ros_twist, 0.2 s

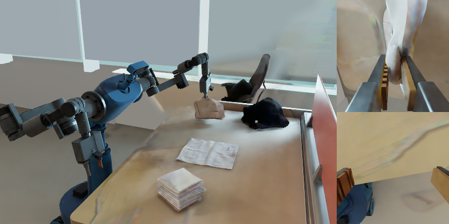R 425 -499 149, 21 0 -98, -2 -100 0, 68. L 509 565 200, -3 24 -97, 10 -96 -24, 10. Base. Camera 1264 -1398 844, -44 83 -34, 88 47 0

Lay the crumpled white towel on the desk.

right_twist: {linear: {x: 0.002, y: 0.002, z: -0.001}, angular: {x: 0.00, y: 0.00, z: 0.00}}
right_gripper: {position: 0.068}
left_twist: {linear: {x: 0.127, y: -0.177, z: 0.128}, angular: {x: -0.02, y: -0.01, z: 0.00}}
left_gripper: {position: 0.000}
cmd_vel: {linear: {x: 0.000, y: 0.000}, angular: {z: 0.00}}
